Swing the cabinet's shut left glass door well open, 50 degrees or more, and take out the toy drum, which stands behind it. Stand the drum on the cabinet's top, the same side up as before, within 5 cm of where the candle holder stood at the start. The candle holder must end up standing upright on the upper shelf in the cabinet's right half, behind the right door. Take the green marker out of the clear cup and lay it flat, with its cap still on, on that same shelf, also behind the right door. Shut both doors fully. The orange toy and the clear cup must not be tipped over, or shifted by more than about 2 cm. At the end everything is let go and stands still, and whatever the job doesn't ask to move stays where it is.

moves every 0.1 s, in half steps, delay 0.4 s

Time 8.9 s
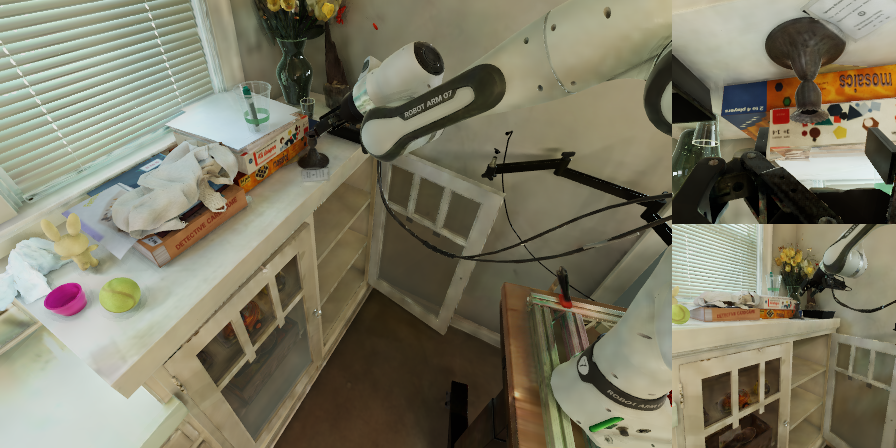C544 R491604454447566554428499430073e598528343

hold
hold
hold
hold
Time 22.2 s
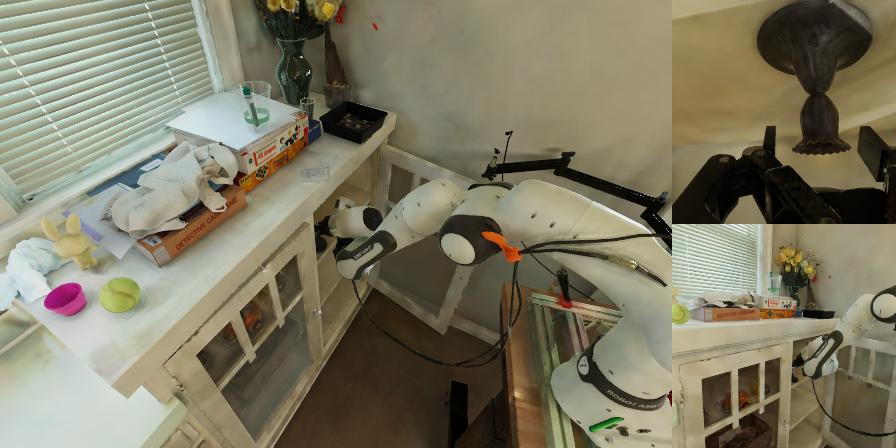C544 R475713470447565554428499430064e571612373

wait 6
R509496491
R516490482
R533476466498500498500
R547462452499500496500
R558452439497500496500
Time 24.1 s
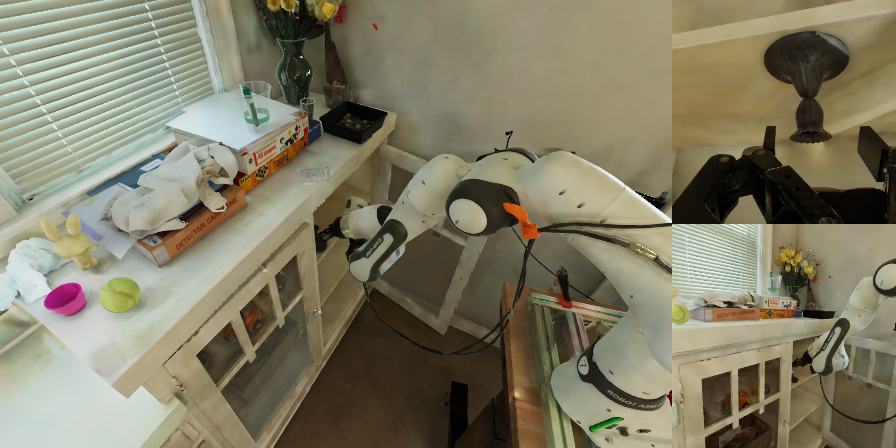C544 R487705459449568552429500430064e570590373

R567388436495500493500
R550378444
R535360446498498498500
R514340453500496500500
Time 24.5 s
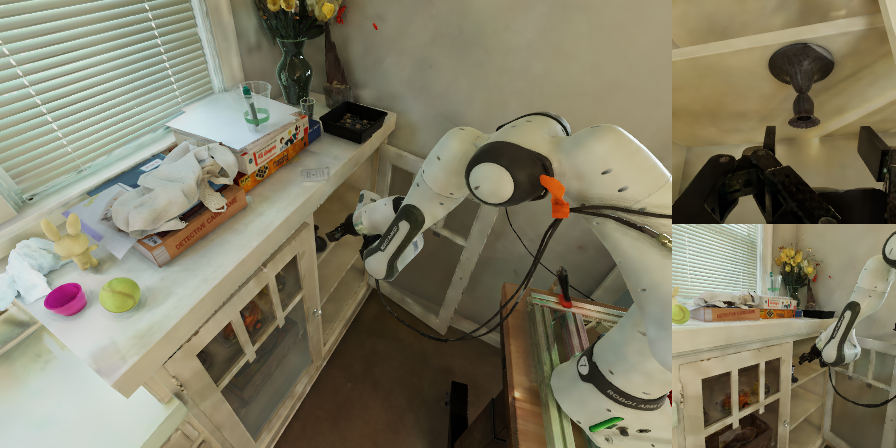C544 R496696450451572550429500430064e573573371

R502330458
R491326462502496502494
R486326466504496503494
R486328470503496504495
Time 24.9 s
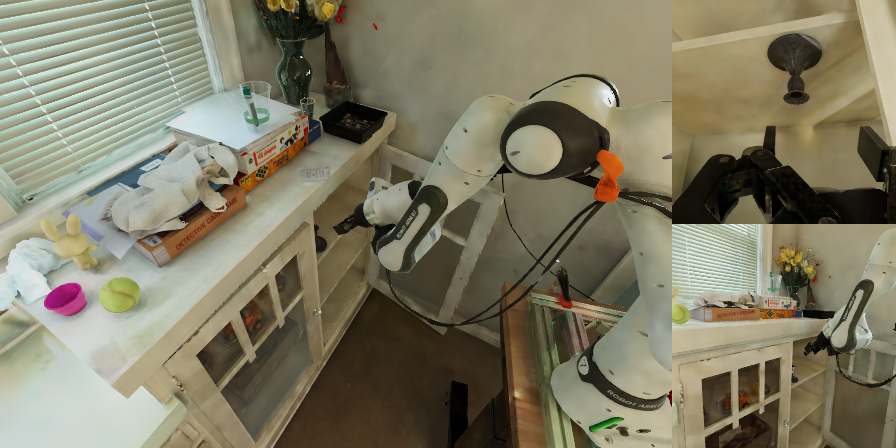C544 R502677441452573548429500429064e580553364

R485332474505496505500
R483332480505496505500
R478332483505496505500
R469332488503496504500
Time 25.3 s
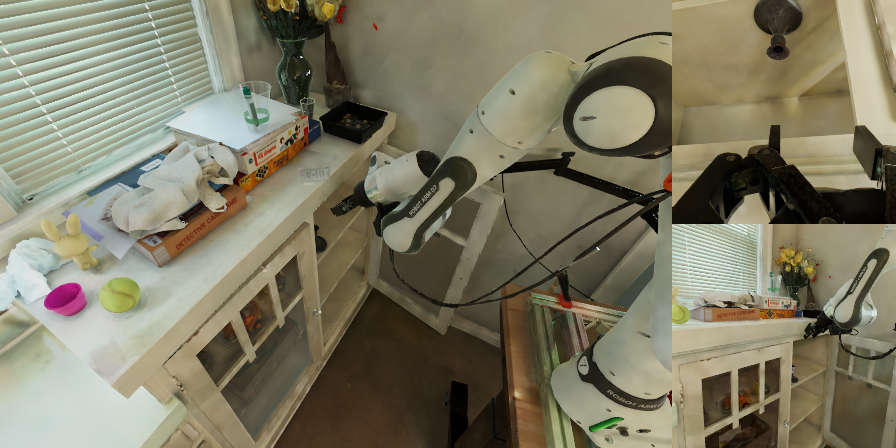C544 R499653435449572547432500427058e588537353

R465334493503498504500
R453334504503498506500
R440334514505498507500
R428338525503498506500
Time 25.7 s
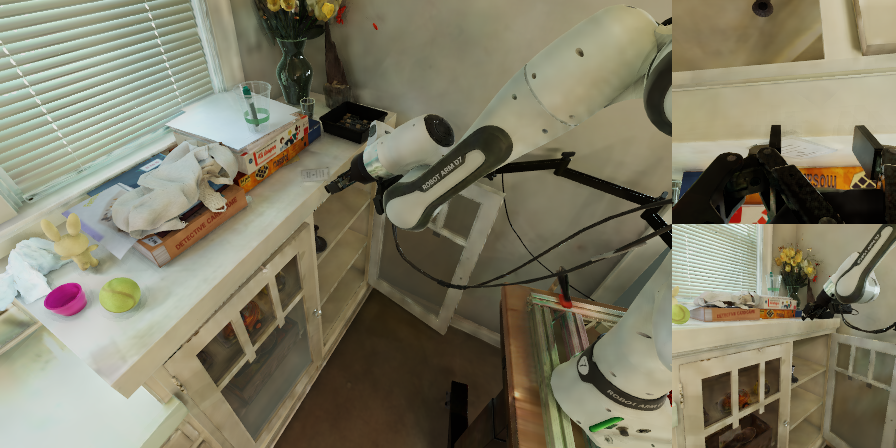C544 R495629430446570547435500424057e598527342

R419344534503498506500
R410348543503498506500
R403352548503498506500
R390360552503498506500
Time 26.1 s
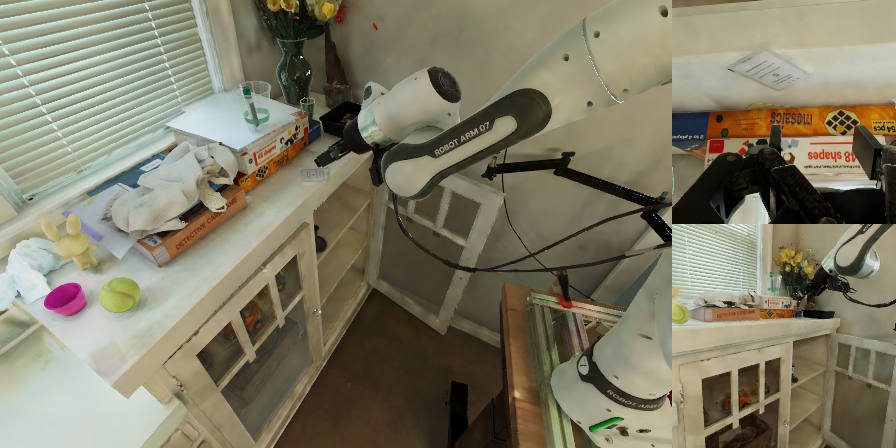C544 R489607427443568546438500422057e605522334

R411402549
R400412555
R397438563503500504500
R388446572
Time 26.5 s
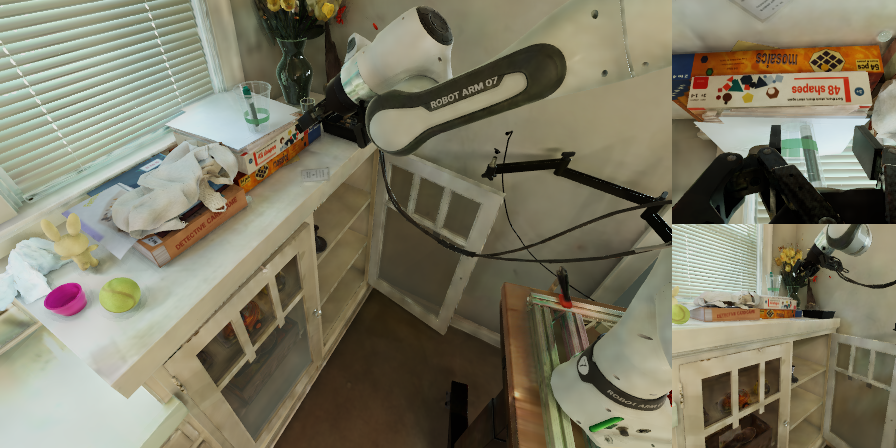C544 R479585429441567545440500420057e606522333

R385456576
R389472576
R398482573
R411490567
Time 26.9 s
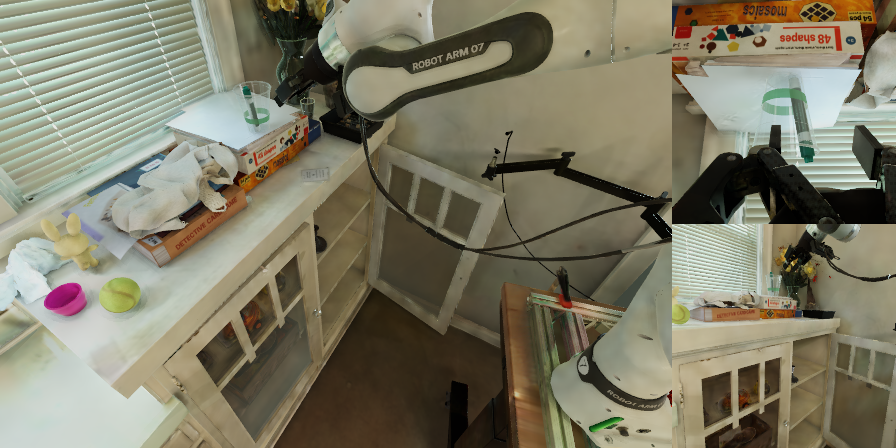C544 R468573433439566544441500419057e601524336

R421492560
R432490554
R448488544
R454488540
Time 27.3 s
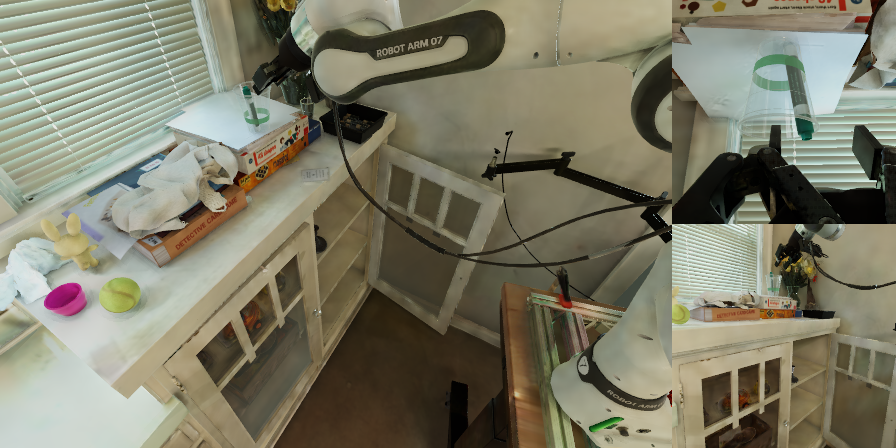C544 R457570439439566544442500419057e591531342

R461490537
R463490535
R465492534
R465494534
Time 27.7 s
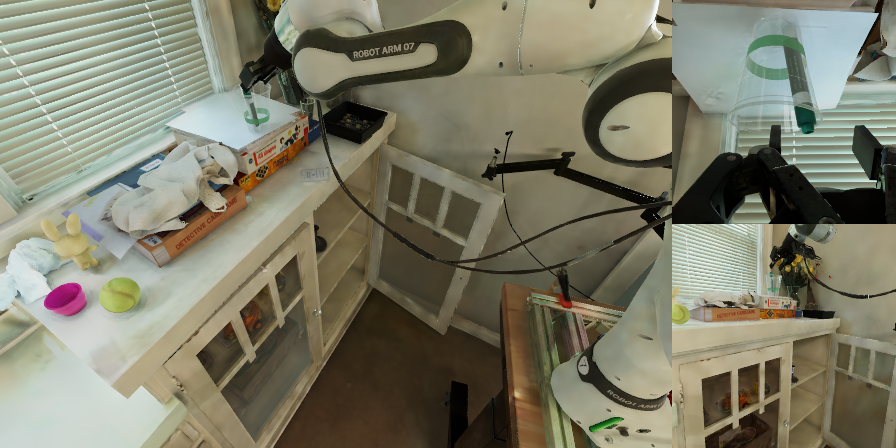C544 R450571443439566544442501419057e584536346

R467494534
R474494531
R478492527
R482492526
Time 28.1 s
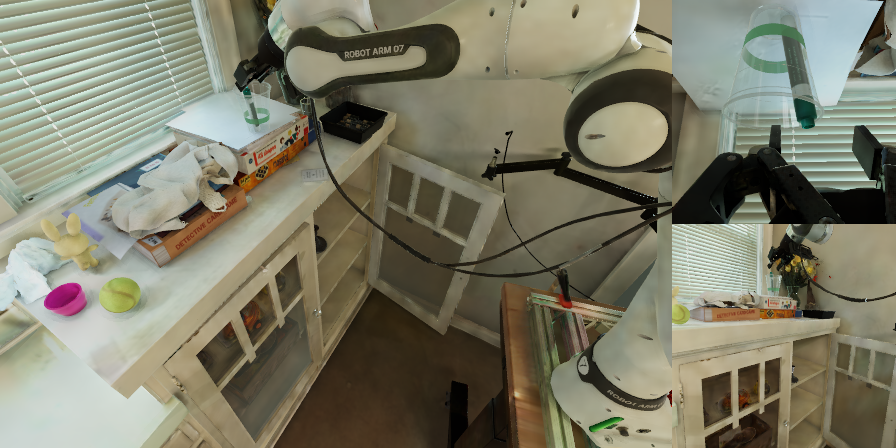C544 R447571445439566544442500419057e581539348

R487492524
R487492522
R489492523
R489492521
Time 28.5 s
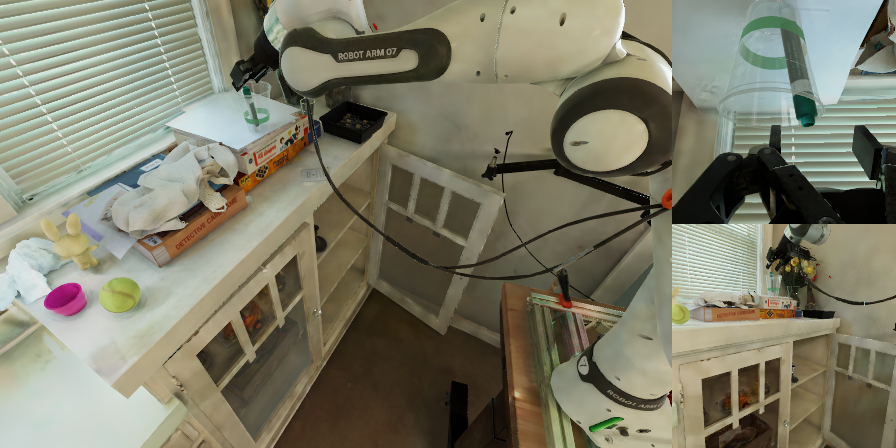C544 R445571446439566544442500419057e580541349

R492490517
R495488509
R497490504
R500494500
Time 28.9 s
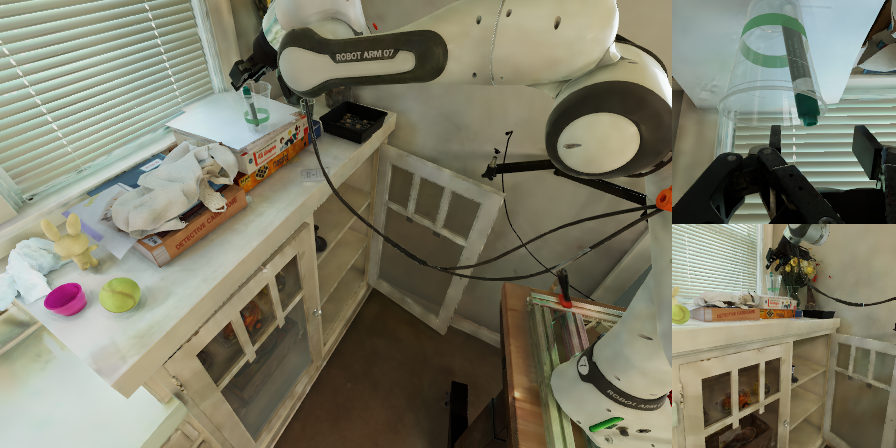C544 R444572447439565544442500419057e579543350

hold
hold
R503502496
R501502496
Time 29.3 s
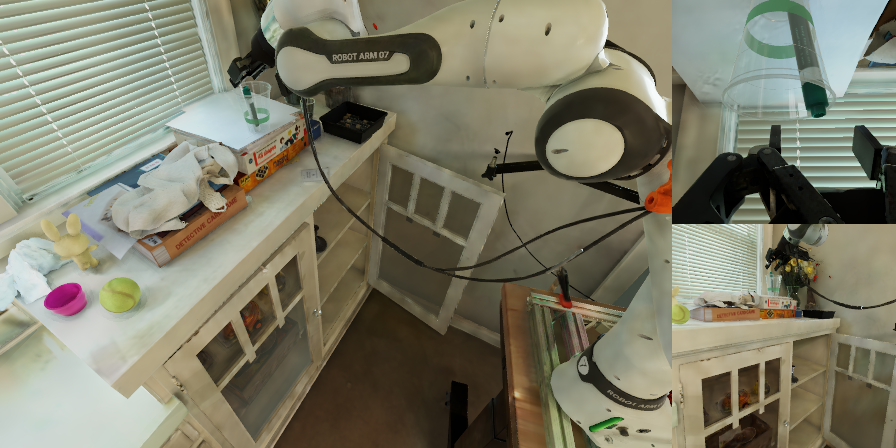C544 R443571449438564545441501419057e577544351

R503502496
R503502496
hold
hold
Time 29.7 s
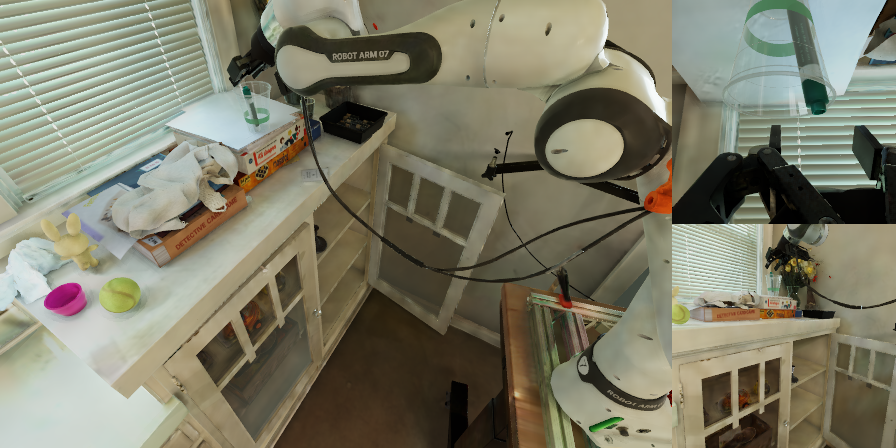C544 R443570449438564546441500420057e577545351

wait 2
R502506498500498500500
R500510500
R498516502
R494520503
R491520505
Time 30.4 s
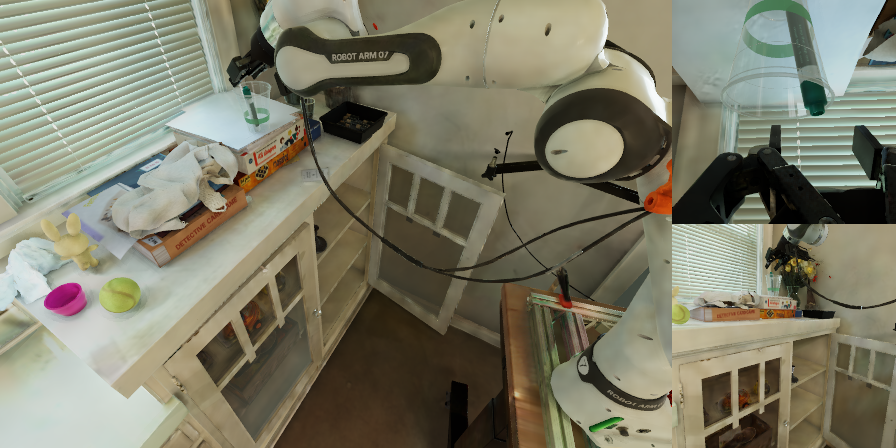C544 R443570449438564546441500420057e577545351

R489518507
R489512507
R489506507
R491500505503498504460
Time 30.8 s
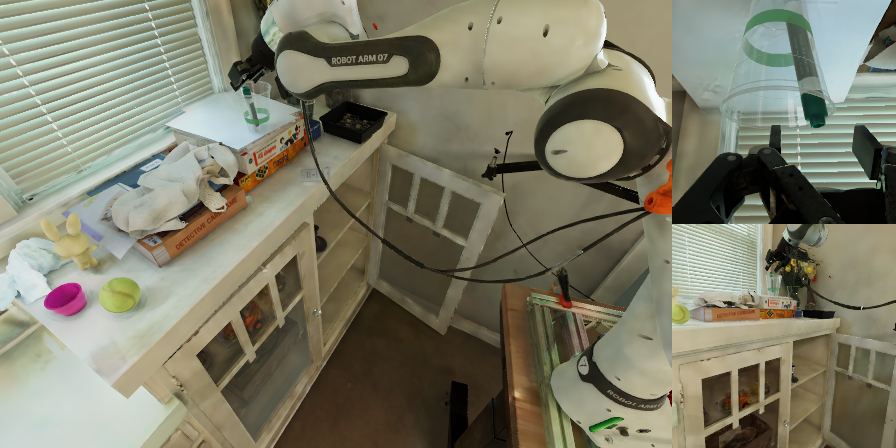C544 R443573449439565545441500420057e577545351

R491498505503498504460
R491496505501498504460
R492496503501498504460
R494498503502498502466
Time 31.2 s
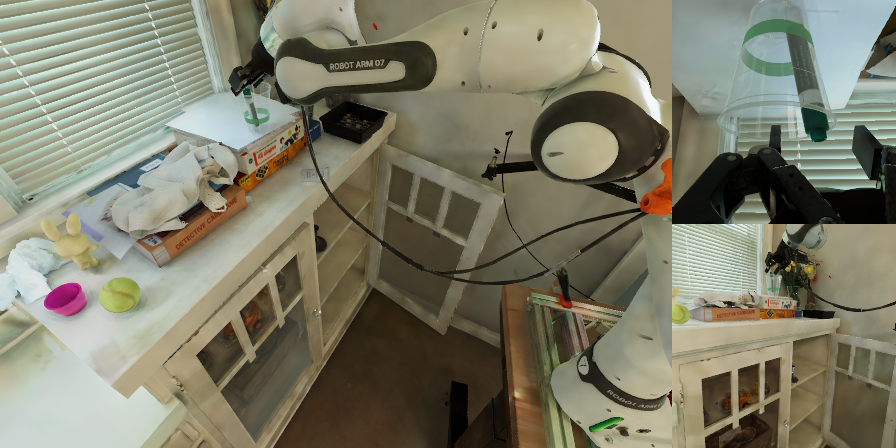C544 R443575449440566545441500420055e577545351

R494498503502498502475
R496500501502498502482
R498500502500498500482
R498500500500498500482
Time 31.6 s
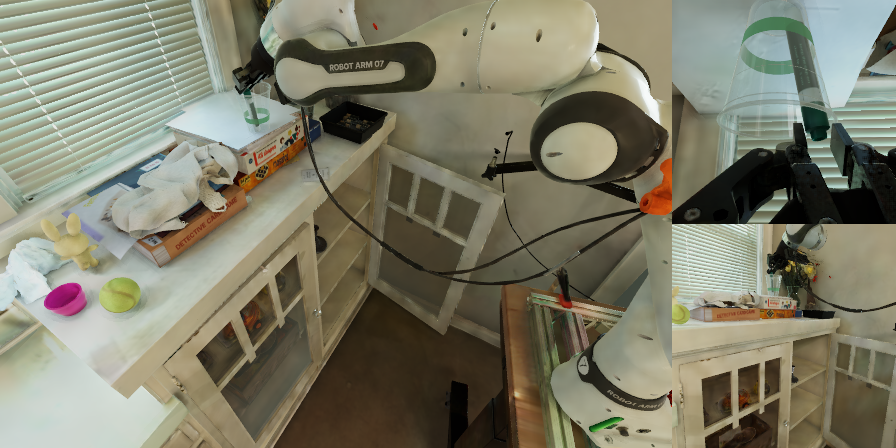C544 R442575449439565545441500420021e576546351

hold
hold
hold
hold
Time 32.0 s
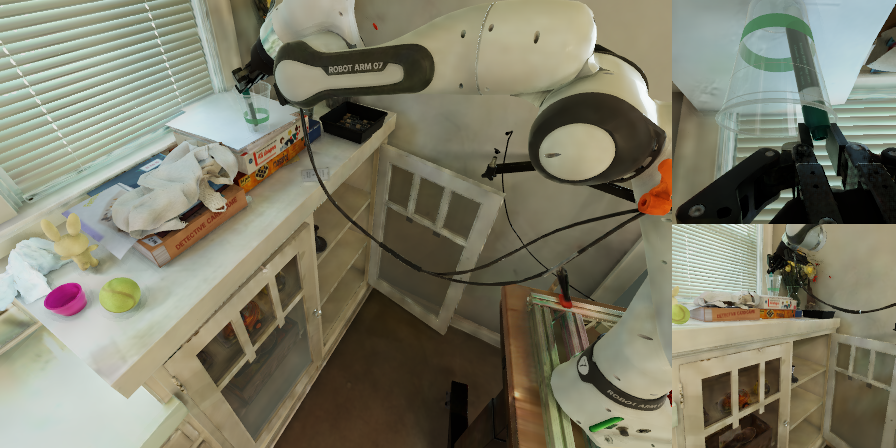C544 R442575450438564545441500420018e576546352

R500484502
R501468504
R505430505
R509398505502500500490
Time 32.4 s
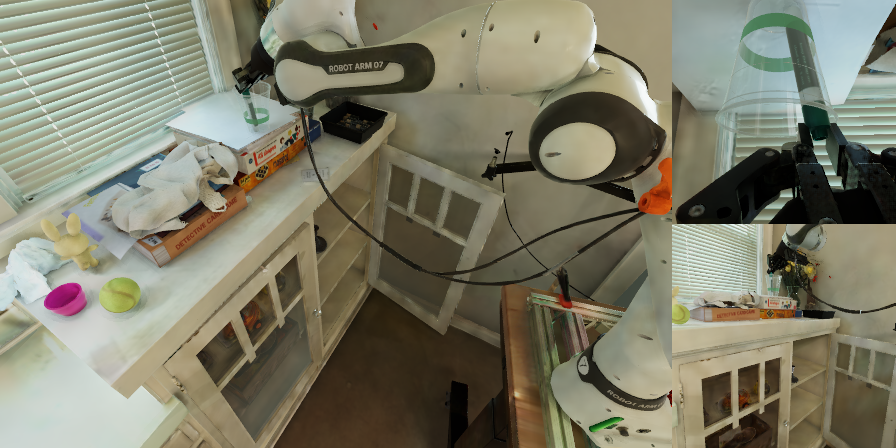C544 R442575450438564545441500419018e576546352

R516366502504502503490
R520350499503502504490
R521366497
R521388497502502502490
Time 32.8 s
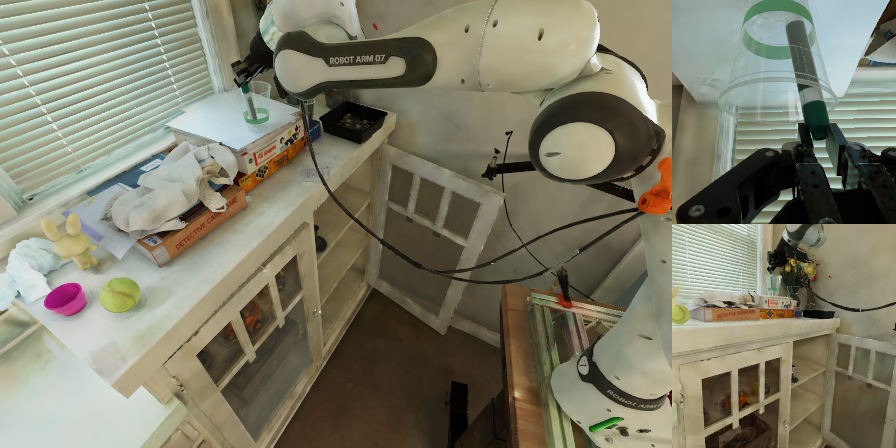C544 R442570450437564545441500419018e576546352

R514432498
R508468499
R504494501
R502504502
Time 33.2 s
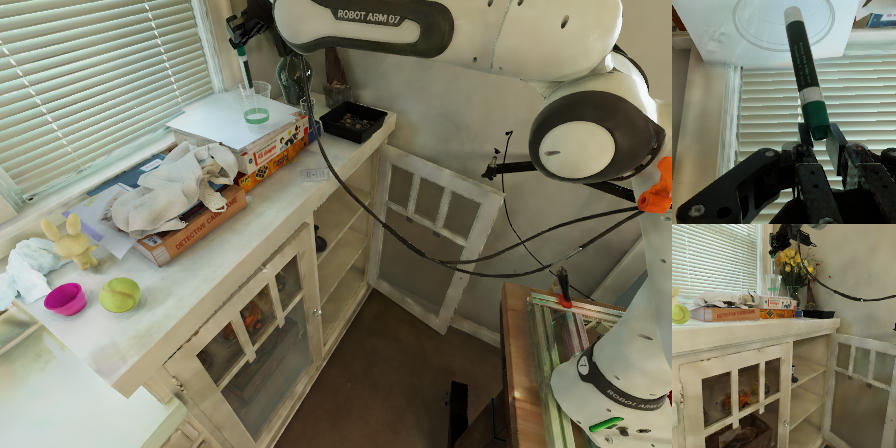C544 R443551450436561547441500419018e577546352

R502504502
hold
hold
R504498503
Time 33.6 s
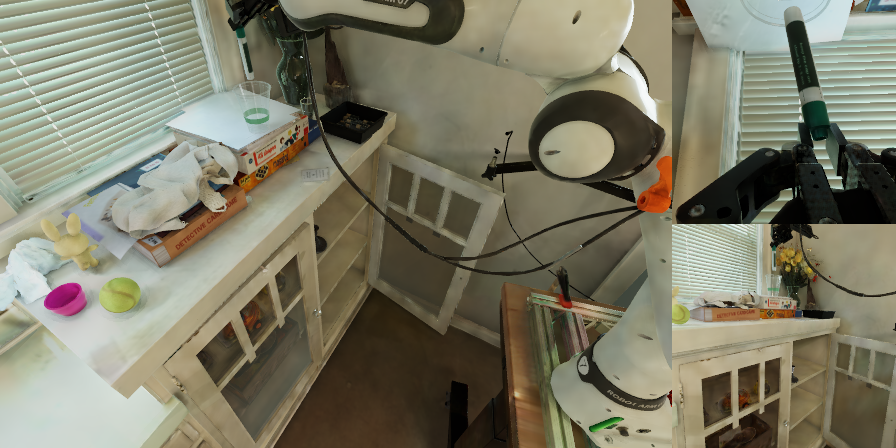C544 R445543450435560547441500419018e577546352

hold
hold
hold
hold
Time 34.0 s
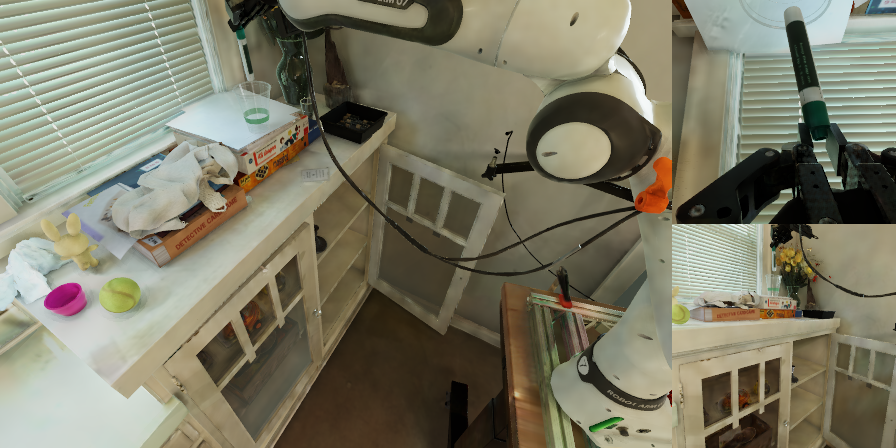C544 R445543450436560547441500419018e576546353

R511502495498504502490
R522500489496506503490
R548502474487512506490
R572502457480518512490
R568502457483516510490
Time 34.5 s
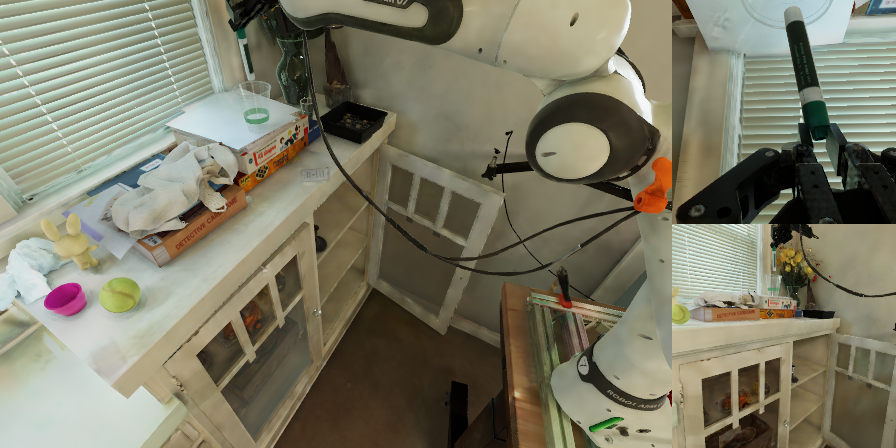C544 R445543450436561547441500419018e577546353

R581512448481518510490
R592526444476522511490
R590532445476520511490
R596548446476524513490
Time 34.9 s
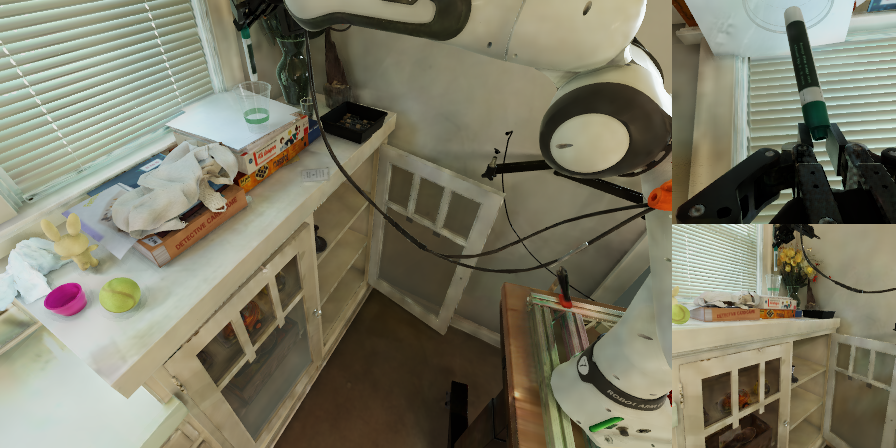C544 R449543450436560548437495422018e580542351

R600558449474526515490
R597564450474526515490
R595572454476526513490
R590576457476526515490
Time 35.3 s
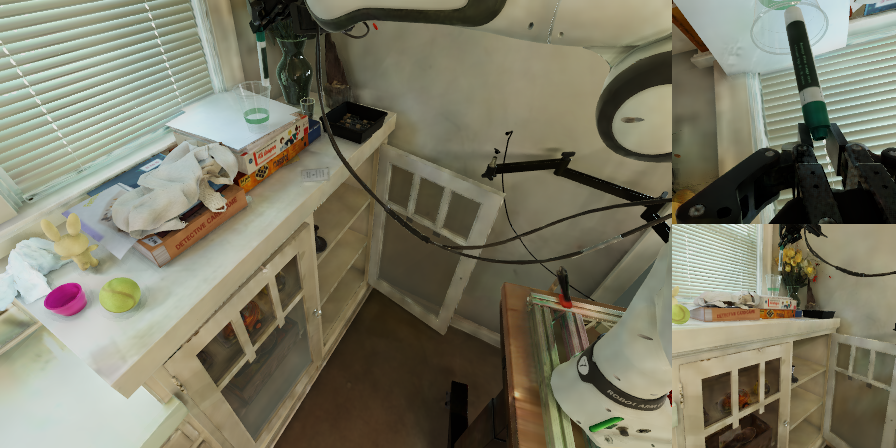C544 R458544446438562548431485430018e589533344

R588580461478526515490
R586584463478528515490
R585584465478528515490
R583582465478528515490
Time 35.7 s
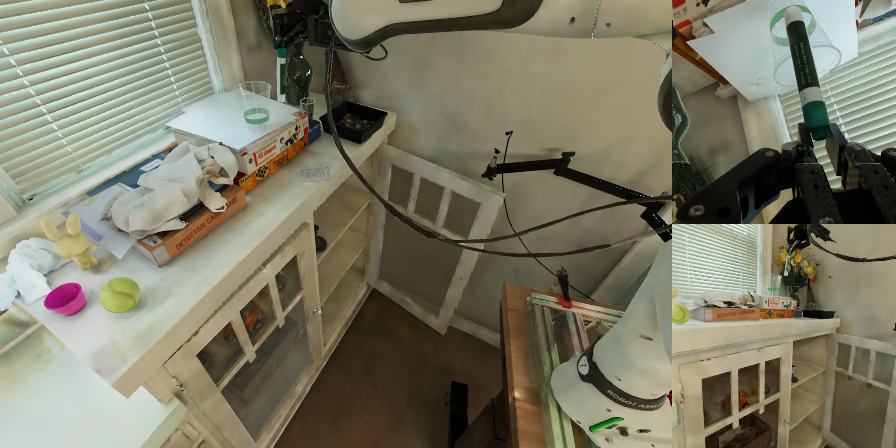C544 R469552444440564548423472442018e597526339

R581580464480528516490
R581578464480528516490
R579578464480526516490
R579578464480526517490
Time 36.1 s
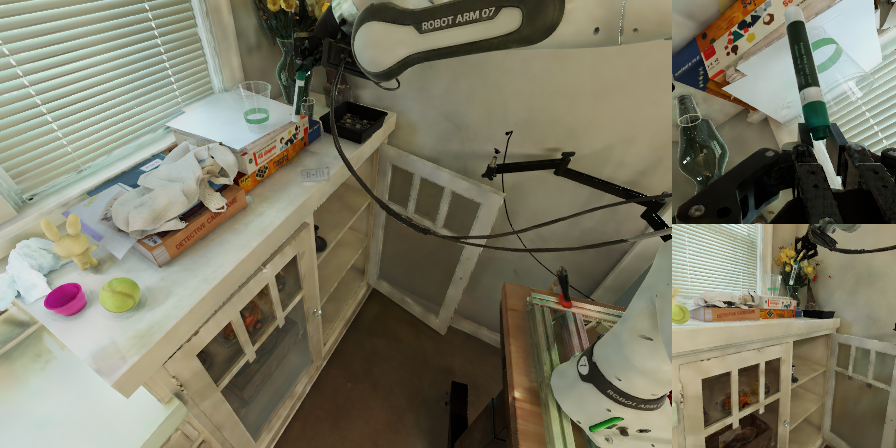C544 R479564444443566549418461457018e603523336

R579576466482528518490
R577574466482528518490
R577574466482528518490
R577574468482528518490
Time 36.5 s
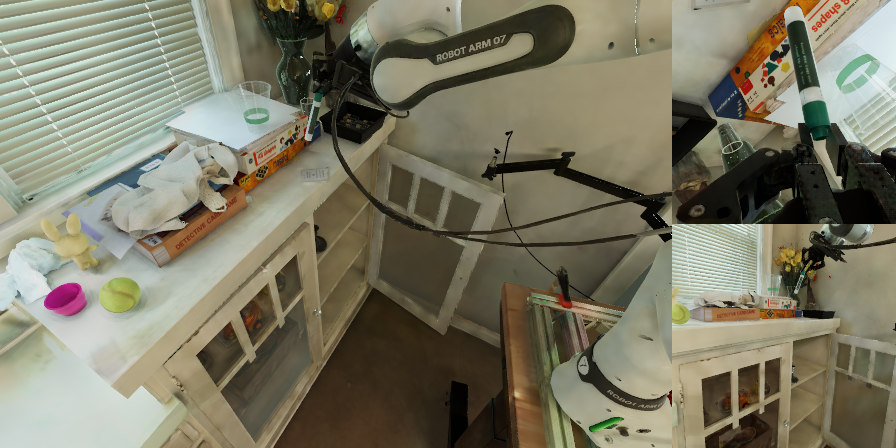C544 R487574444445567550416453472018e607522334

R575572467482528518490
R573574469482528518490
R569574469482528518490
R564572470482528518490
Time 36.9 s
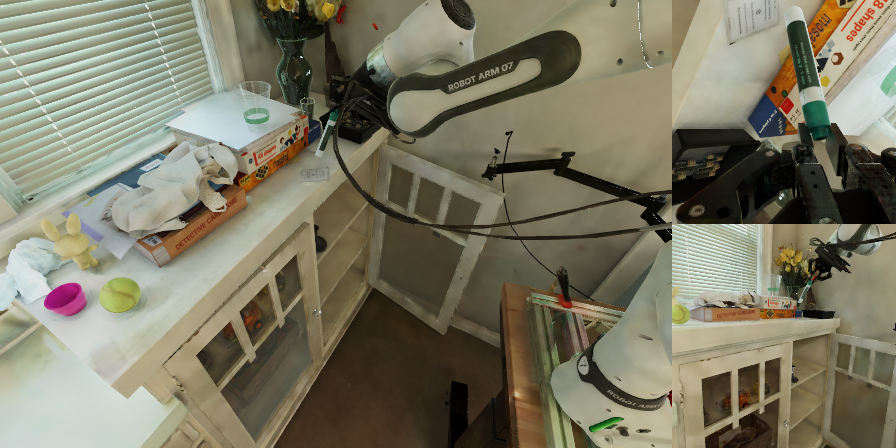C544 R498588443448569551418444492018e611521333

R560574472482528518490
R556576475483530520490
R551576477484528518490
R547582482484528518490
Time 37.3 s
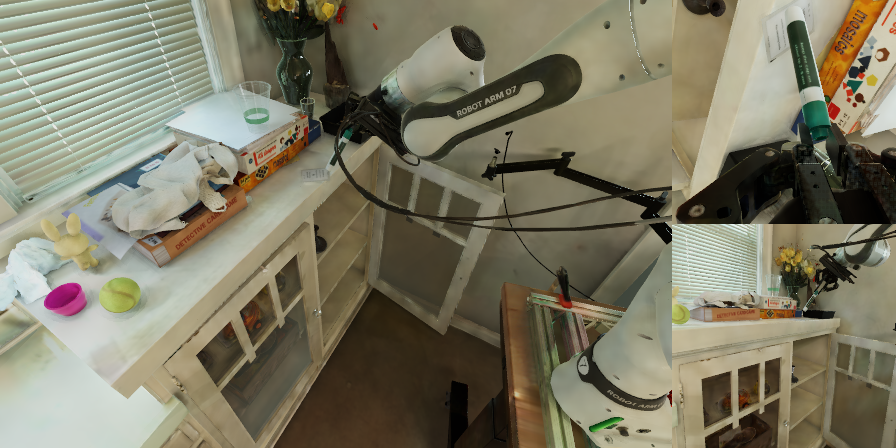C544 R507600443451570552422438510018e612520333

R540588485483528520490
R536586487483528520490
R532590490483530520490
R527592491481530520490
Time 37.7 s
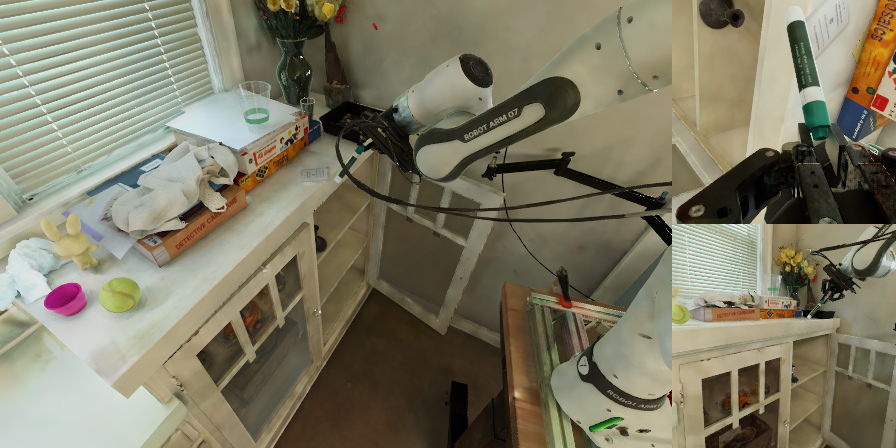C544 R515611443454572553429435527018e612521334

R521590491483530520490
R519592492483530522490
R515594494483530522490
R513594496483530522490
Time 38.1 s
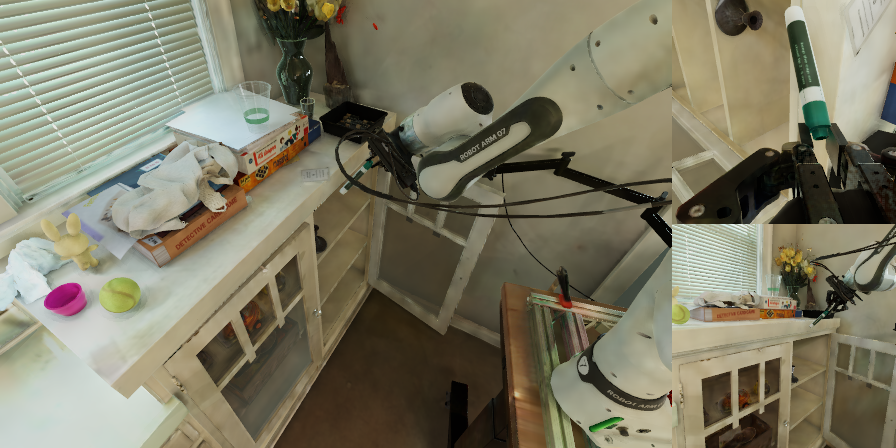C544 R521625444457573553439433543018e608523338

R507566493488520517490
R505566495488520517490
R502566498485524518490
R502576502485528520490
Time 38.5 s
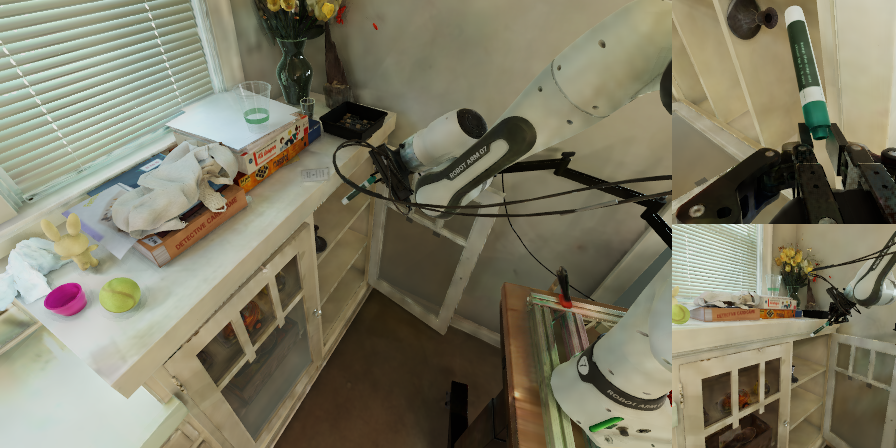C544 R525639445459574553452433557018e603526344

R498560500490522517490
R496566501490522517490
R496572501487524519490
R499580504485528520490
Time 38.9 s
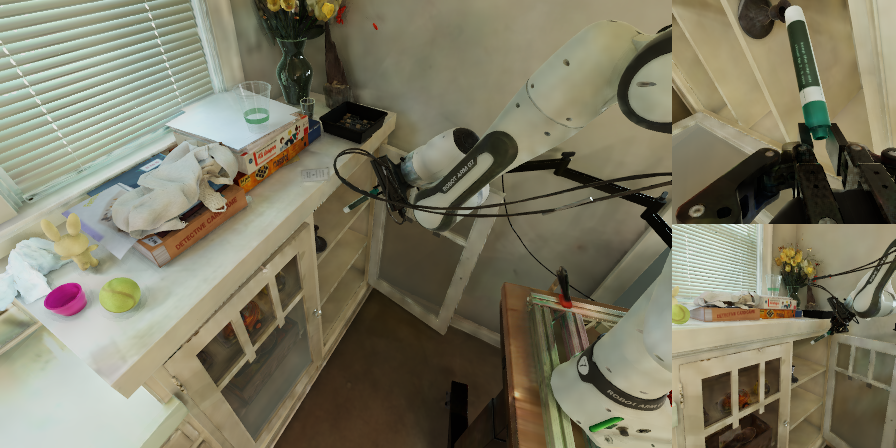C544 R528651446461576552462435566018e599531351

R498560502490522517490
R497564506490522517490
R495568505489524519490
R495578505487528522490
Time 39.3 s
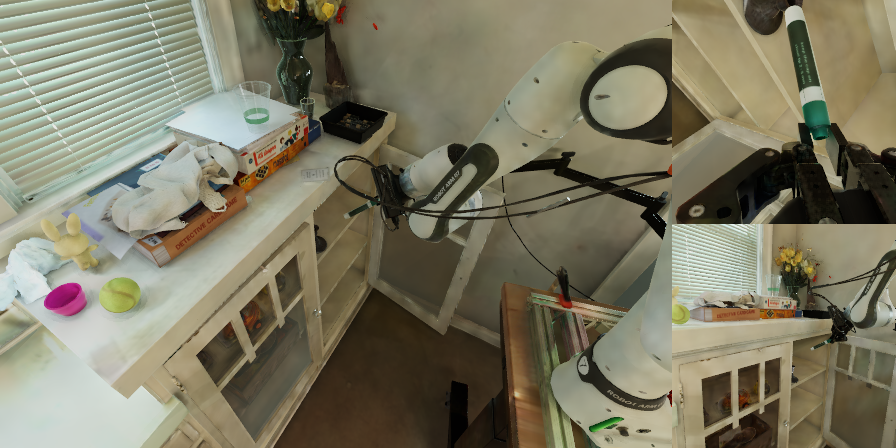C544 R530662448463577551474438574018e595537358

R494560503489522519490
R491564507489524519490
R489568511489526521490
R486576512489530523490
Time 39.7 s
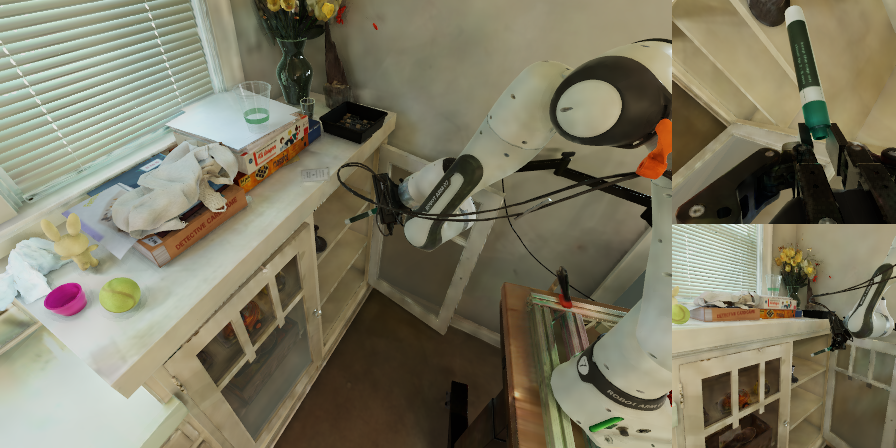C544 R532673450465579551486442580018e592543365

R480582517489532525490
R473586523489534525490
R466584526488532527490
R453578534490532529490
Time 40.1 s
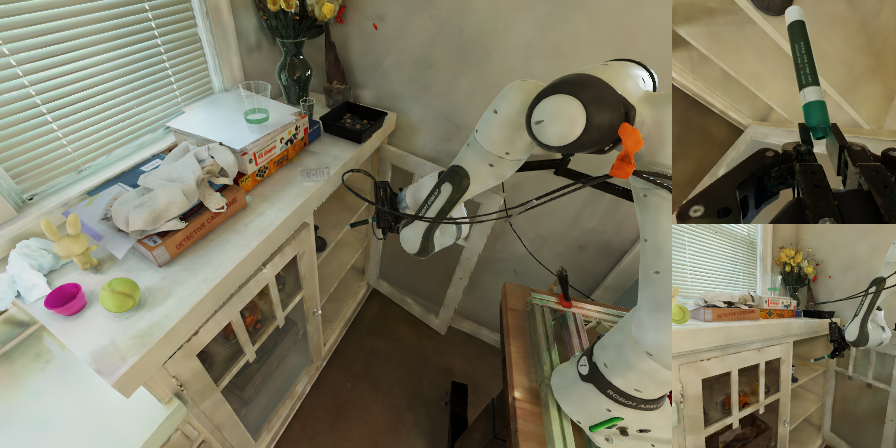C544 R533685452466580550499447585018e590552372

R442572539492530529490
R437568546492532529490
R447544533495524524490
R439538534495522524490
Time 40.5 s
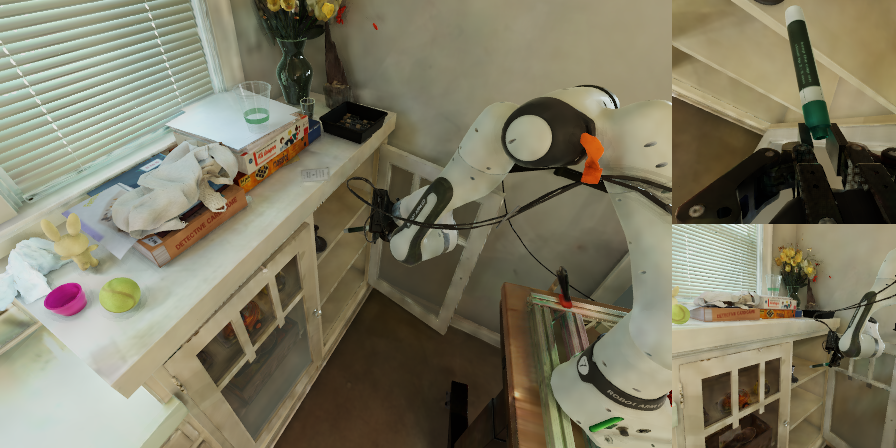C544 R532697455467580550514452587018e588562378

R433536538495522526490
R426538541494522528490
R419542546495522526490
R417544550493522525490
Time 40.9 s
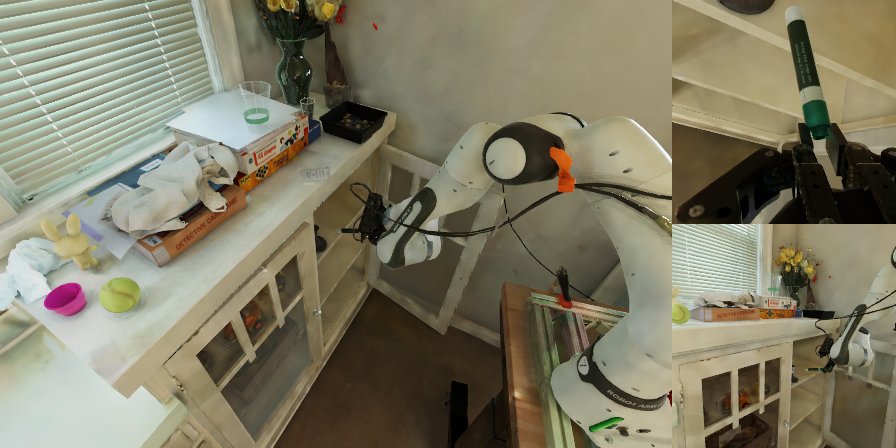C544 R526709461465579551531459585018e586577383

R424538544493520523490
R417534546493516521490
R415530545495516520490
R426522539496512516490
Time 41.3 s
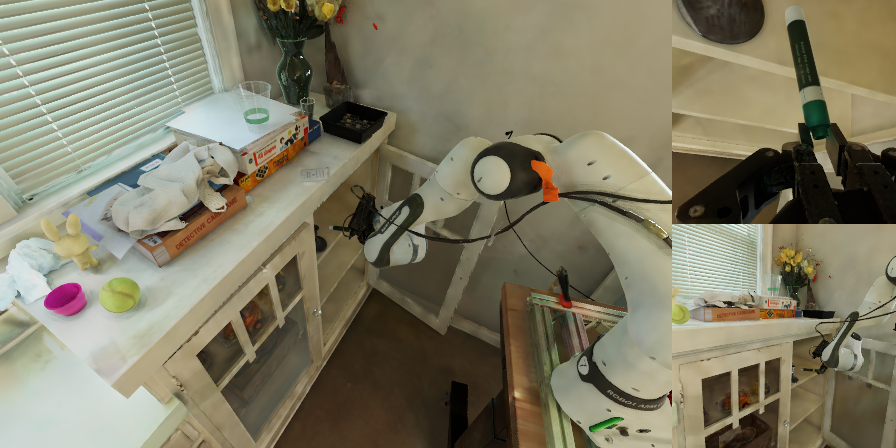C544 R518715467462576552543464583018e584588384

R429518537496510514490
R435516534496510512490
R442514531499510510490
R452510524499508508490
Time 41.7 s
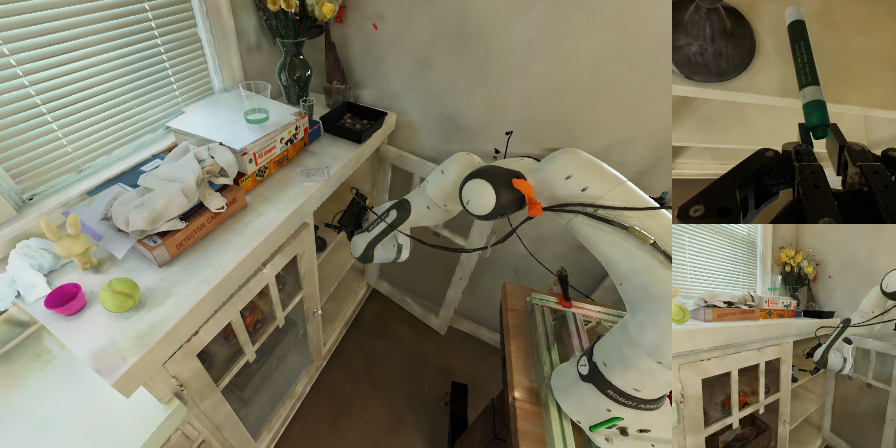C544 R509720474460575552551471581018e581600383

R457512517501506508490
R466514514499506506490
R474514513499506506490
R476514511499506506490
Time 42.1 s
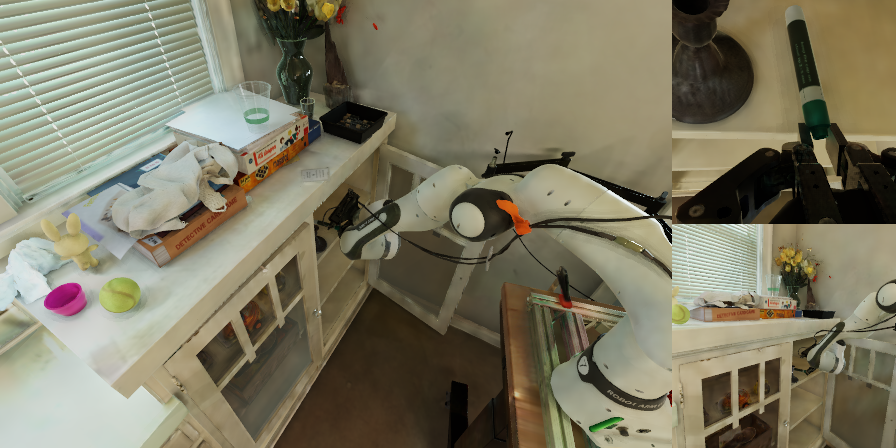C544 R501723479459575552554474580018e578609380

R475512507499506506490
R479514505499504506490
R482514502499504504490
R486510500499504504490
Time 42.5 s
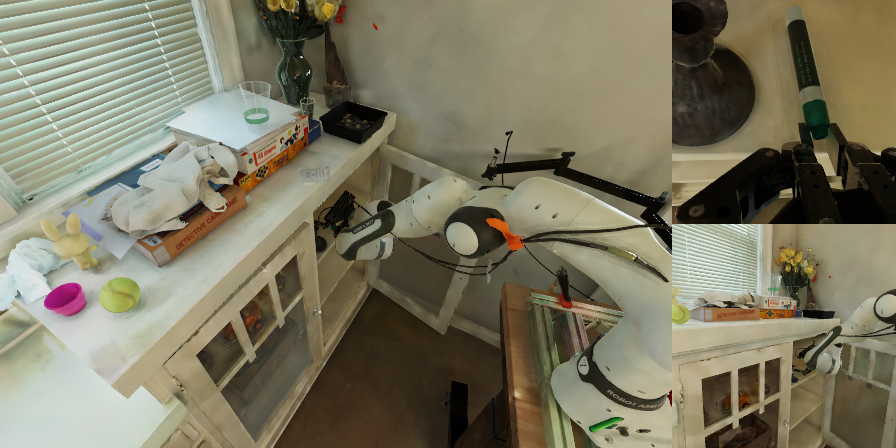C544 R498726481459575552555475579018e576616377

R490506499499504504514
R490500499499504504514
R492498499497504504514
R492496497497504504506
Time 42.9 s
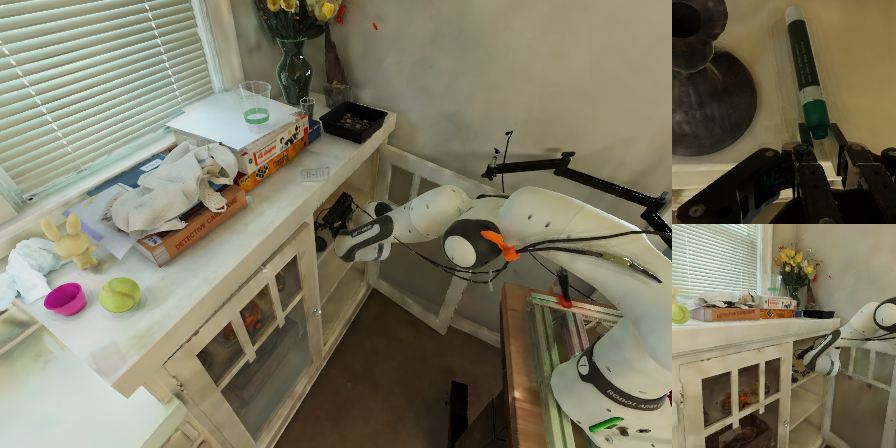C544 R496728482458574552556475579018e576621375

R493498495497504504500
R495500495
R497500496
hold
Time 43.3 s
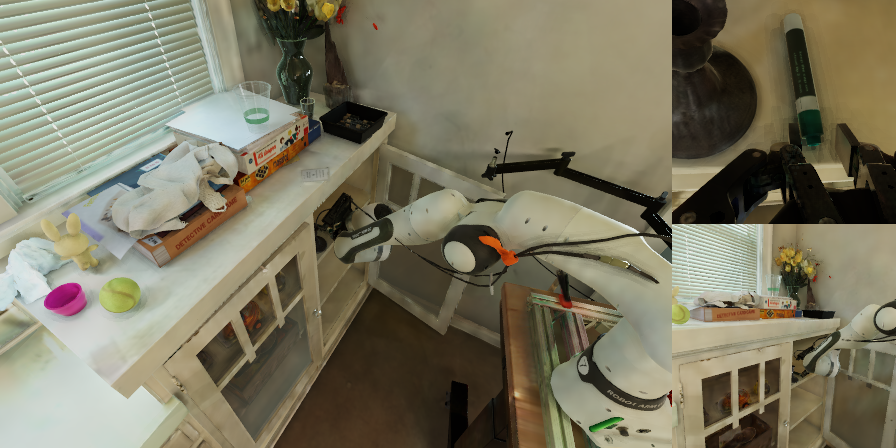C544 R496728483458574553556475579032e576623375

hold
hold
hold
hold
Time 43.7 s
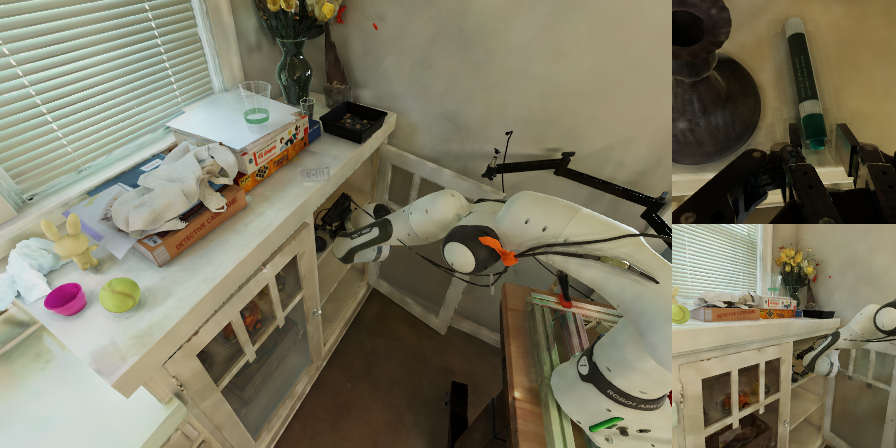C544 R495728482458574552557477579032e576623374

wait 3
R507494495
R511488491
R525476479
R537464466501498496500
R551456452499492490500
R560450441500486486500
R571448433501480480500
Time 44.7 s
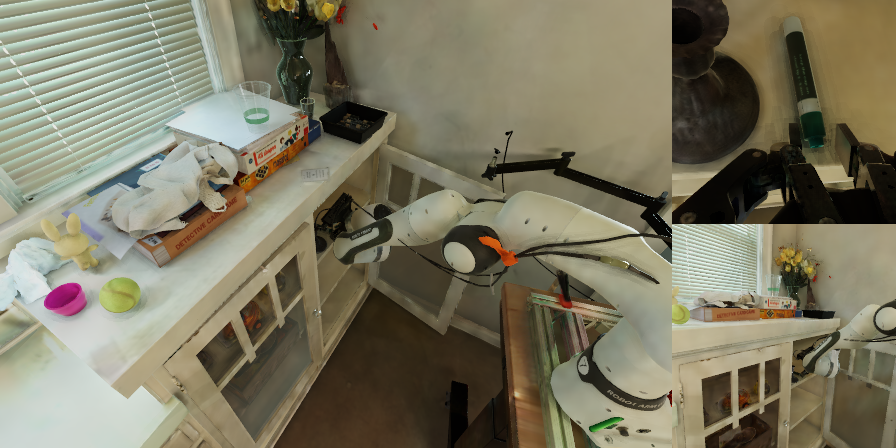C544 R496728482458573554558477578032e576622375

R580446426501476476500
R570450430499476478500
R570446430501474478491
R571440433501470476491
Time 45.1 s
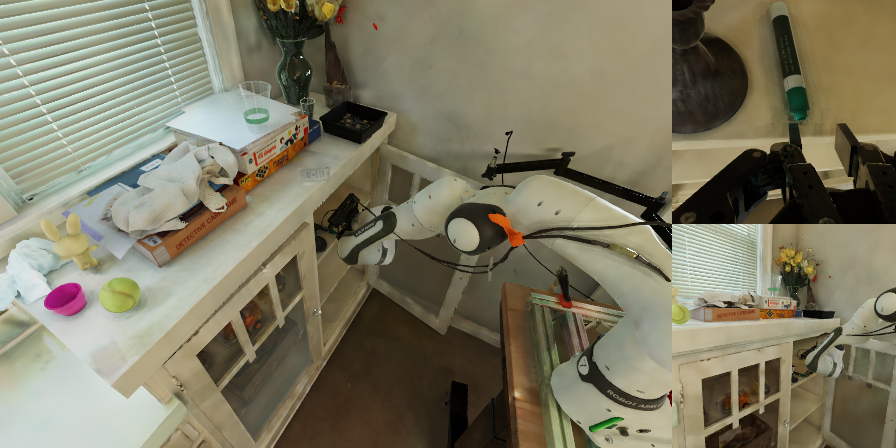C544 R503725479460573556558474577032e577613379

R571440435503470476494
R584422442504464470495
R593406450507460465495
R599382471507456461493
